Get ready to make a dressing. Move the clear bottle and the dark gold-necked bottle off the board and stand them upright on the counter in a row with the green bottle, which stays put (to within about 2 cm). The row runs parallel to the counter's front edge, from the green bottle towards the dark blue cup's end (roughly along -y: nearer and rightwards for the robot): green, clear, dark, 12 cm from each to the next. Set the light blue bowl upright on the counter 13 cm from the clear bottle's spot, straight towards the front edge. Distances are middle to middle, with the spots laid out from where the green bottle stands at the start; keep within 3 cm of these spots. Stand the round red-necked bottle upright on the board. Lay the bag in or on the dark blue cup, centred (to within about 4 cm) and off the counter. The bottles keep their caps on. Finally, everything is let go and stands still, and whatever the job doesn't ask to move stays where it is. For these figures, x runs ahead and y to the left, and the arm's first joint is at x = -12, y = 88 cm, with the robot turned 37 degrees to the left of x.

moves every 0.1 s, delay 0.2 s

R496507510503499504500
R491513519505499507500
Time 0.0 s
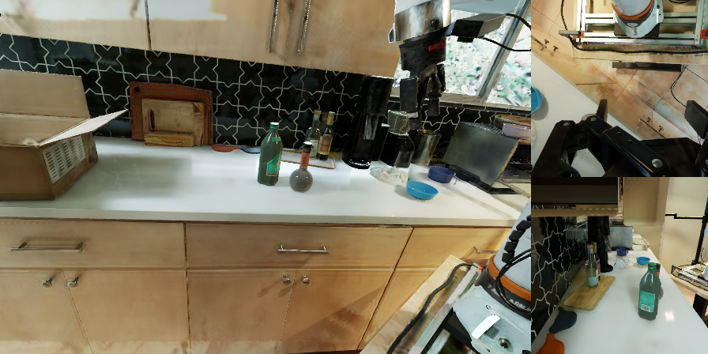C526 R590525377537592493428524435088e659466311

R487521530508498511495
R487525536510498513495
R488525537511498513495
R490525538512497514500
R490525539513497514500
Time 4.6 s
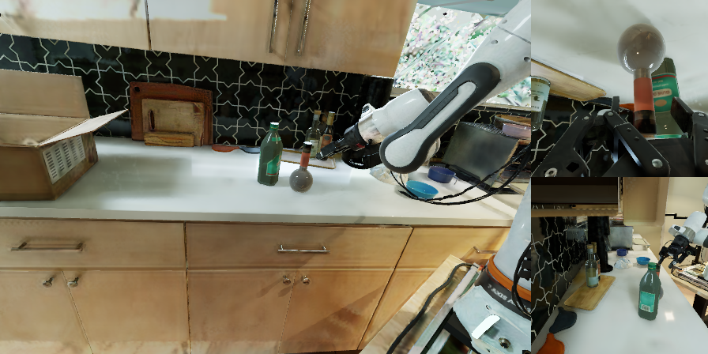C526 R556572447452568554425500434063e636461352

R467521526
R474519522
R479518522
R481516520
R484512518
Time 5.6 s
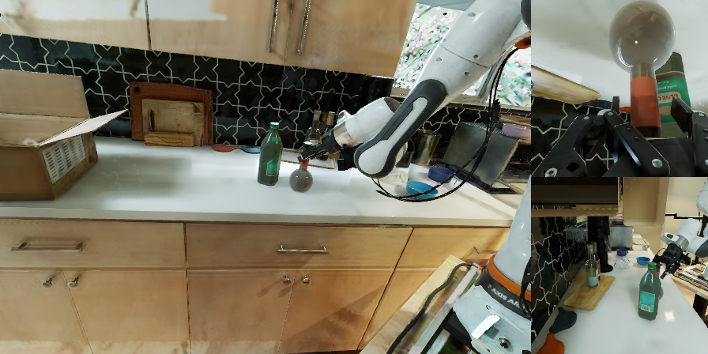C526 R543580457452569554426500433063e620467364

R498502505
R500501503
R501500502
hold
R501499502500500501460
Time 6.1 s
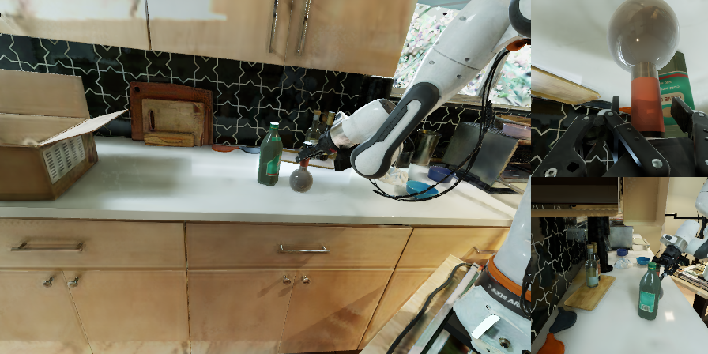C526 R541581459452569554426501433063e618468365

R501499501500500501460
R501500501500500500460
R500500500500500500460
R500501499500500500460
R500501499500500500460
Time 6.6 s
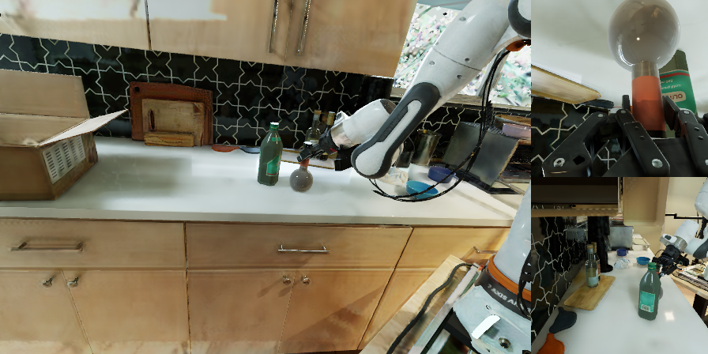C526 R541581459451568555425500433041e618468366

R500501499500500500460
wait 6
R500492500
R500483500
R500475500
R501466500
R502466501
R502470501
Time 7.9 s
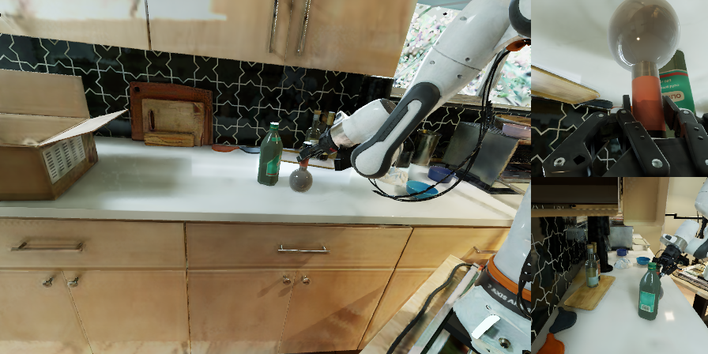C526 R541581459451568554426500433041e618468365

R503477501
R503483500
R503485500
R503486500
R503486500
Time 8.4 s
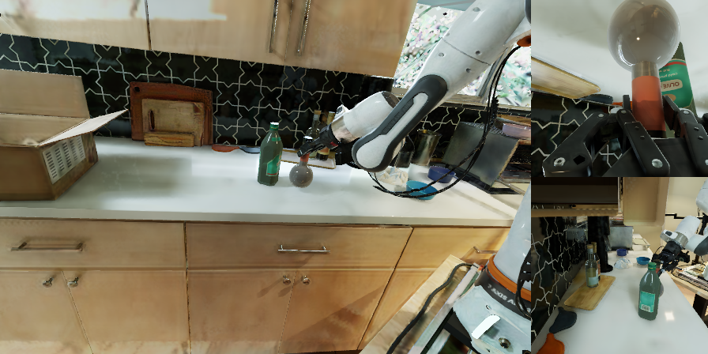C526 R541576459451568555425500433041e622466363

R502489500
R501494499
R501499498
R500503498
R500504498
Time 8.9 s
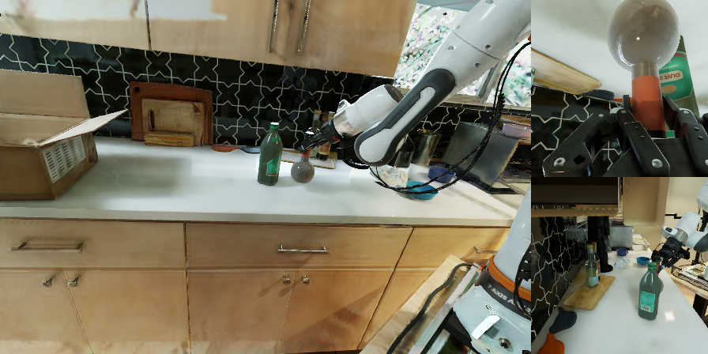C526 R541572460451568555425500433041e624465361

R500503499
hold
hold
R499500502
R499500502
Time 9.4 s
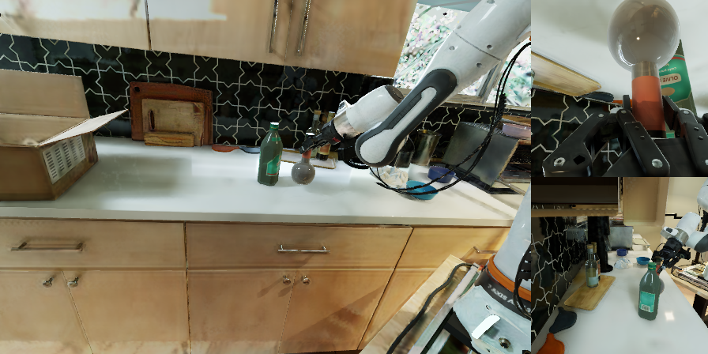C526 R542573459451568554425500433041e624465361

R499500502
R499500502
R497500514501502500490
R495500527501504500490
R493500541501507500490
R491502552500509500490
R490503557500509499490
R491504544500507499490
R490505544500507499490
R489505545499508500490
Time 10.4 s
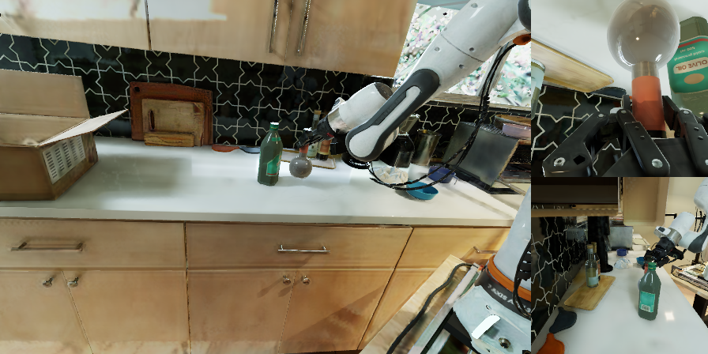C526 R540571471455568558421500439041e620467365

R489504551499509500490
R491503543500507499490
R490504545500507499490
R489505546500508499490
R489504552500509500490
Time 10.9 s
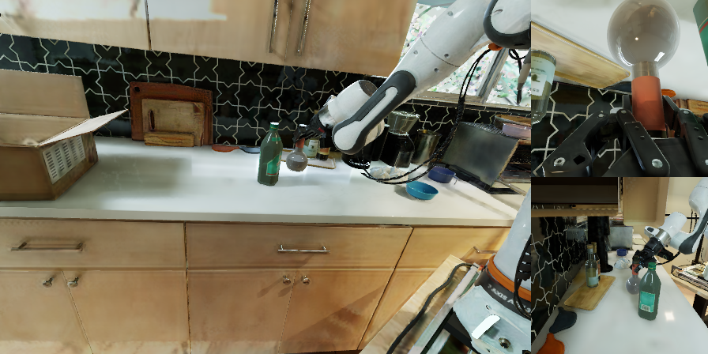C526 R538572485460568562416500446041e614472371

R490504543500508499490
R489504545500508499490
R489504547500508499490
R487504551500509499490
R488504541501507499490
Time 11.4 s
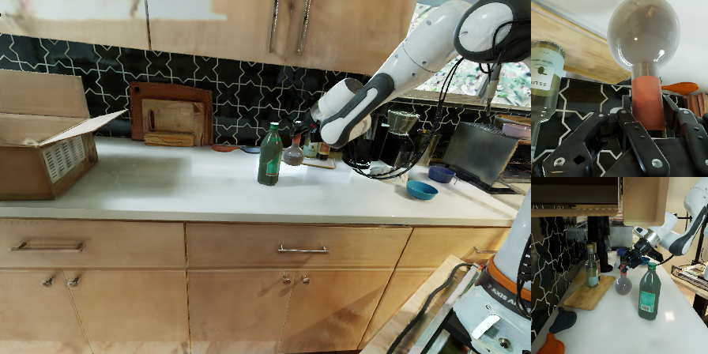C526 R537572500466568565411500454041e608477377

R487504543501507499490
R486505546501507499490
R485504551500508499490
R486503542500507499490
R486504544501507499490
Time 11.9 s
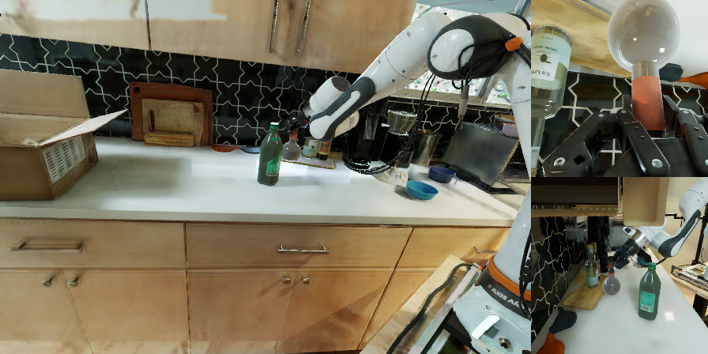C526 R535572514473568568407500463040e603485383

R487504547501507499490
R487505550501508499490
R487504543501506500490
R487508540501506500490
R487510535501505499490
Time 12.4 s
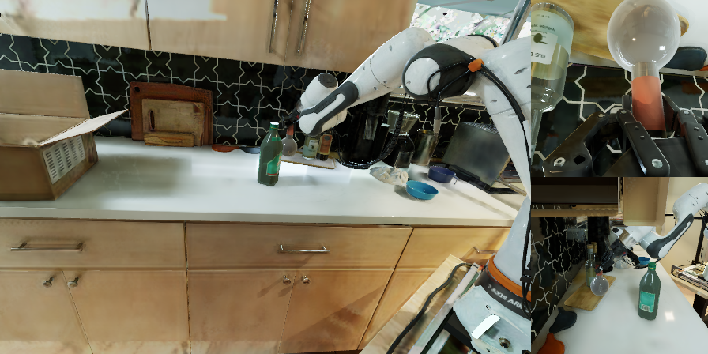C526 R533572529479569570404500472041e598495389

R487511531501504499490
R487511527501503499490
R487510523501503499490
R489511517
R489512511
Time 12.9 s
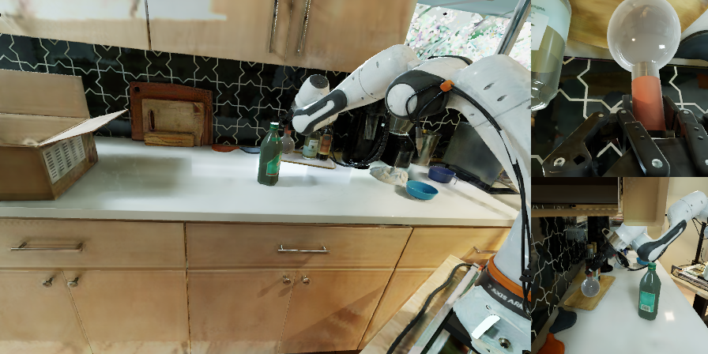C526 R531574539484569571402500478041e595505395

R490513507
R492514504
R493514503
R493511503
R493508502
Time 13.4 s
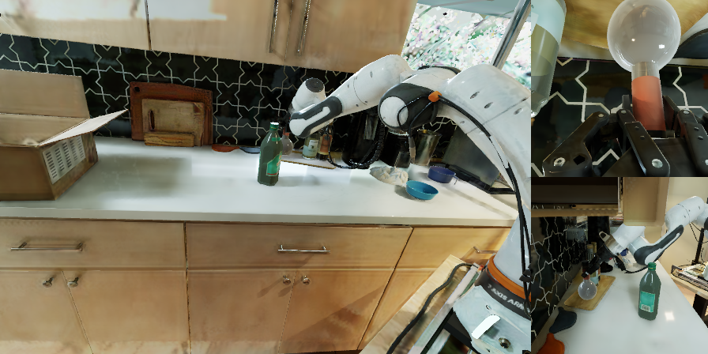C526 R530577542485568572402500479041e594511397

R493505502
R494504502
R494503502
R494504501
R495504501
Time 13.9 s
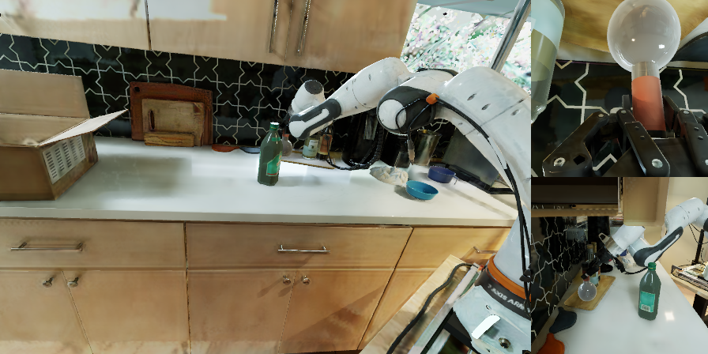C526 R530579543485568572402500480041e594513398

R495504500
R497502499
R498500499
hold
hold
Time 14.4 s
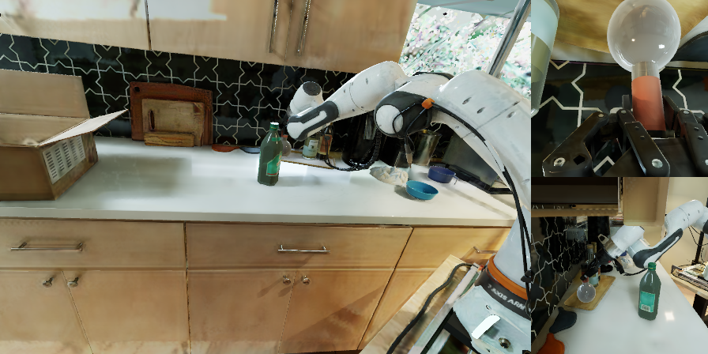C526 R528580543485568572402500480041e593515398

R502500499
R502500499
hold
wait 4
R501500499499500501521
R501500499499500501521
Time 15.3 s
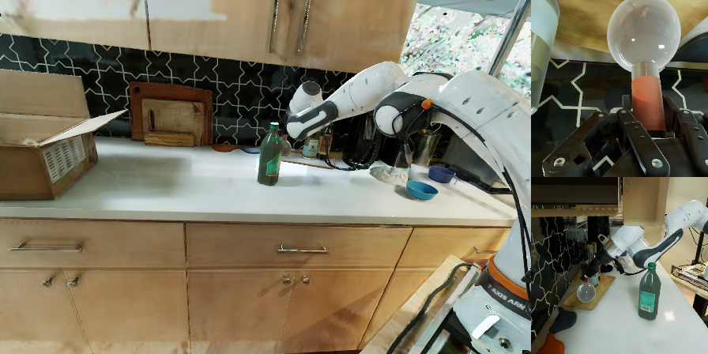C526 R528580543485568572402501479041e593515398

R501500499499500501521
R501501499499500500514
R501503498499500500505
R501506498
R501506498
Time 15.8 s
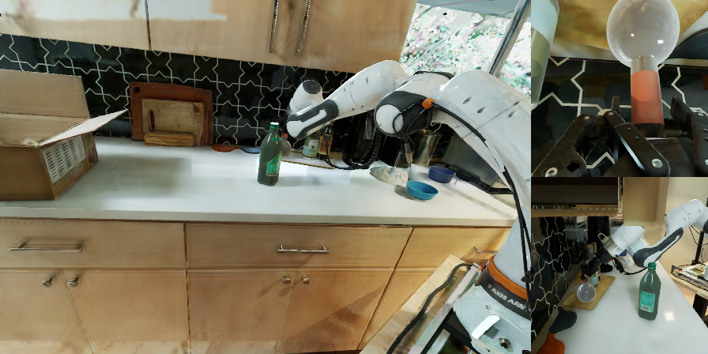C526 R528578543485568572402500479062e593515398

R501505498
R500503498
hold
hold
hold
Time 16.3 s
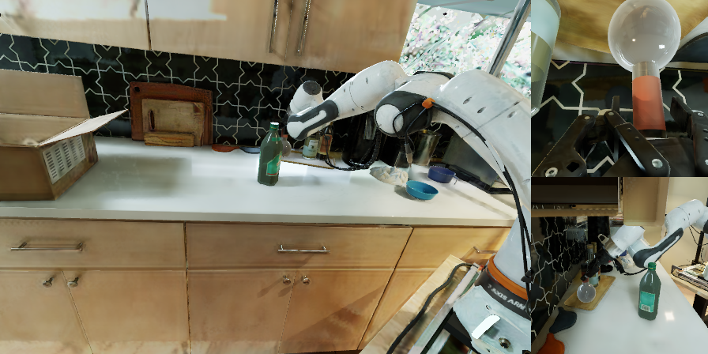C526 R529580543485568572402500480062e593514398

R503496489
R505493478
R507488465
R509485455
R510487461
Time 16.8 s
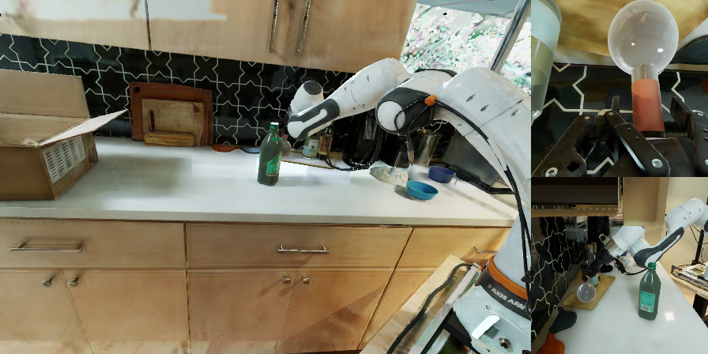C526 R529580541485569571402500479062e593512396

R523484466504505499500
R536481473507509500500
R538482479508510500500
R541481484509512501500
R543479489511513502500
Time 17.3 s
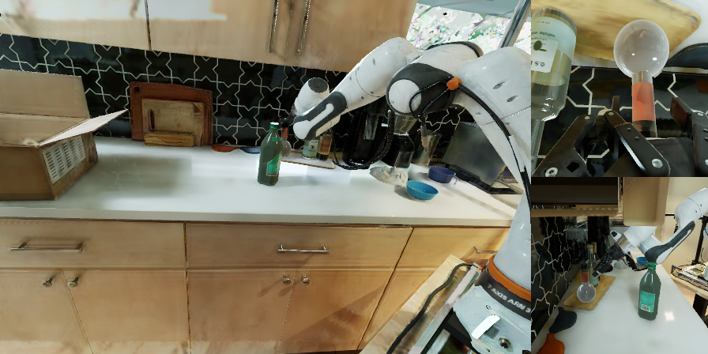C526 R534575530488567573402502482062e590500386

R541477493512513502500
R538476495513512502493
R531476498513511501493
R524477501513509501495
R517478502512508501500
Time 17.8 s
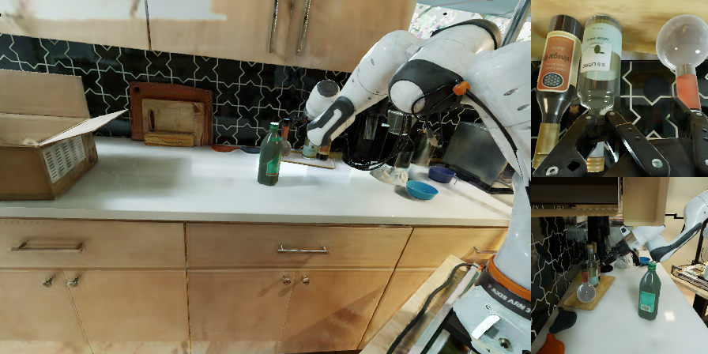C526 R552570526501560580400503499057e585496375

R509480504511506502500
R505480504510504502500
R501480505510503502500
R500479505509502501500
R499479504509502501500
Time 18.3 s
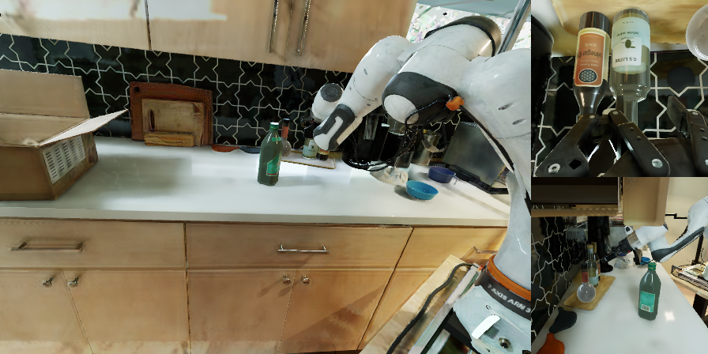C526 R561568525509555583400503509054e580498369

R497479504509502501500
R497479504509502501500
R495479504509501501500
R492480504508500501500
R489481504508499502500
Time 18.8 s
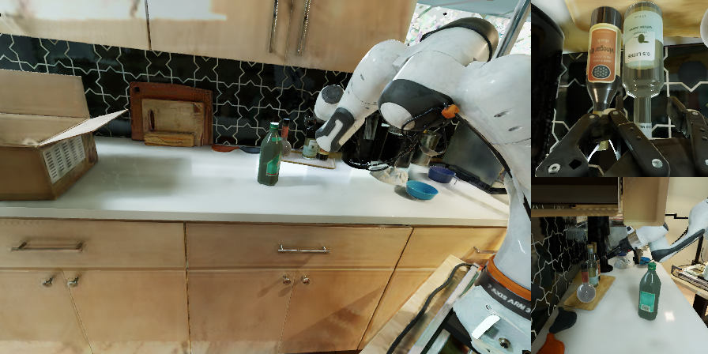C526 R566566525513553584401503514054e578499367

R488481504507499502500
R487481504507499502500
R487481504507499501500
R488485503505499501500
R491491503504499500500
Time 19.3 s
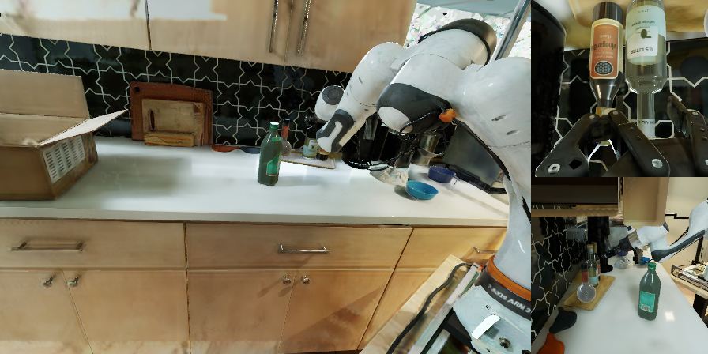C526 R566564526513550585401501515054e577501366

R495496503
R498498504
R500499503
R500500503
hold
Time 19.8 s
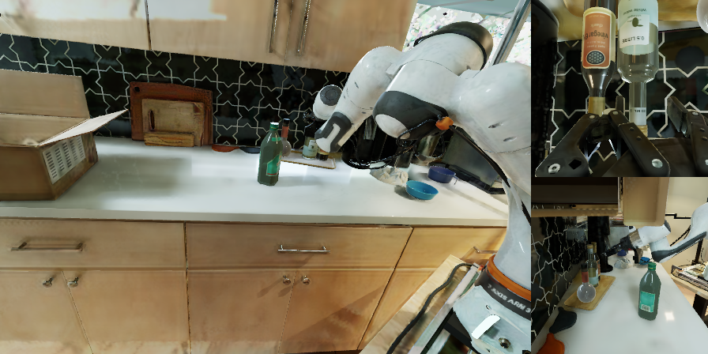C526 R563562526513546588401500514054e575503365

hold
hold
hold
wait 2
R499502499
R499502499
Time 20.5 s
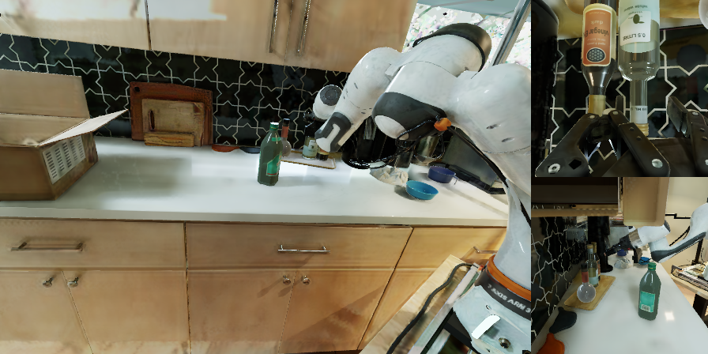C526 R564561527513546588401500514054e575503365

R499502499
hold
hold
hold
hold
hold
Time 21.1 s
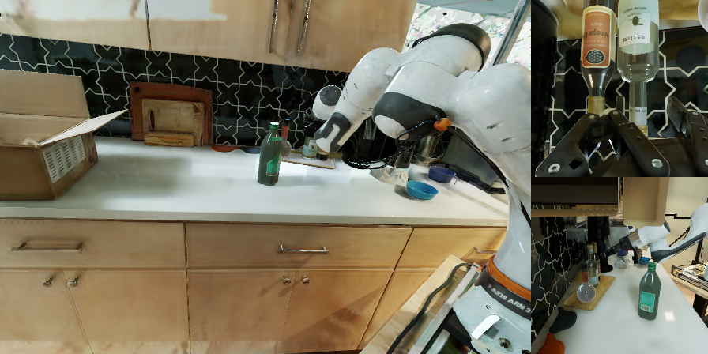C526 R564562527513546588401500514054e576503366

R501501511
R502502523
R504503536
R507504546
R505503537
R504504532
R501507527
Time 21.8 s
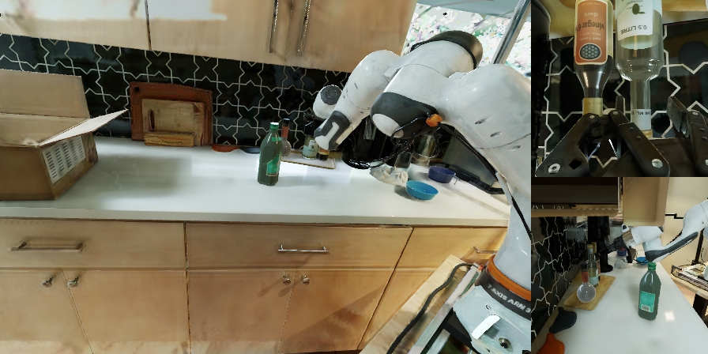C526 R565562536511547588401498514054e578505374

R498509523498500497500
R499509521498500497500
R500508517499500497500
R501507514499501497500
R500508510499501497500
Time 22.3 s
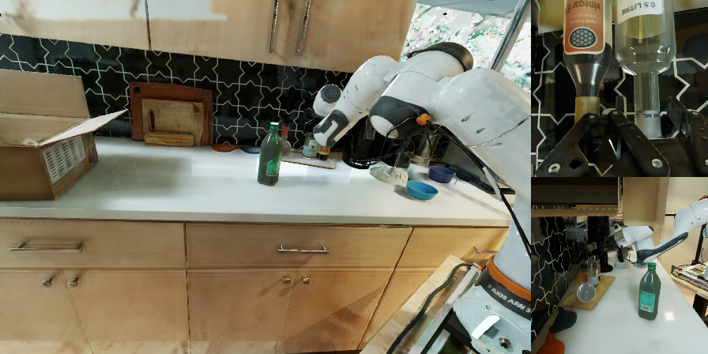C526 R566562545511547588401497513054e582508382

R499509507499500496500
R499509504499500497500
R500509502498500497500
R500508501498501497500
R500507500498501497500
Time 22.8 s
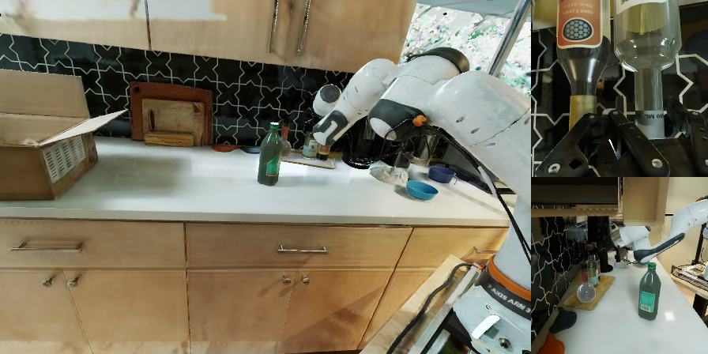C526 R566562548510546588401497513054e584510385

R500507500498501496460
R500507500499500497460
R500505500500500498460
R501503500500500499460
R501500500500500499468
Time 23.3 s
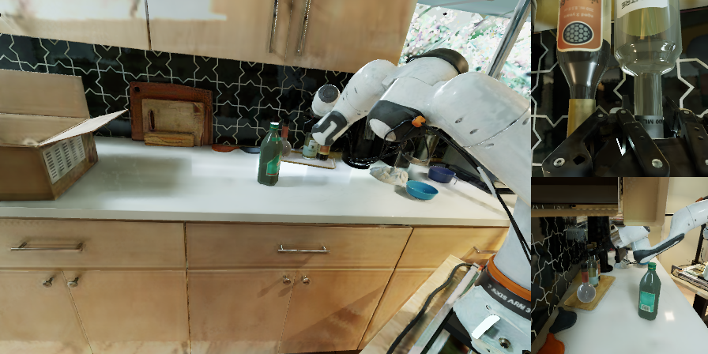C526 R566564549512547587401499514036e584510386

R501500500500500499471
R501500500500500499471
R501500500500500500471
hold
hold
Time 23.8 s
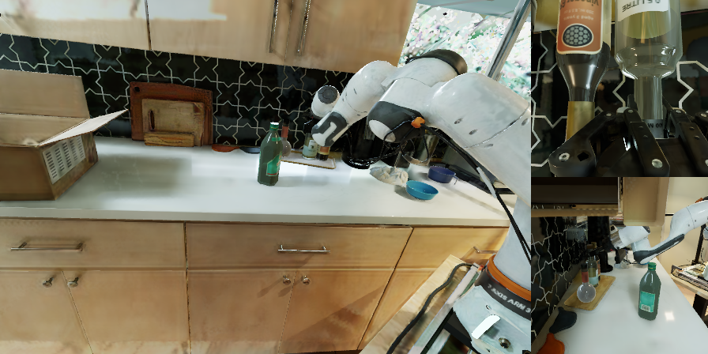C526 R566564549512547587401500513028e583511386

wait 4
R500493500
R498486500
R496480500
R494473500
R494473500
R494473500
R494475500
R495476500
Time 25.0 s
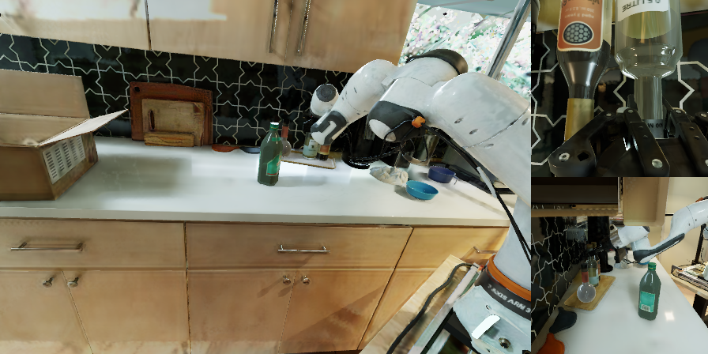C526 R565564549513548586401502515028e584510386

R496480499
R498486499
R499494498
R499500498
R499504498
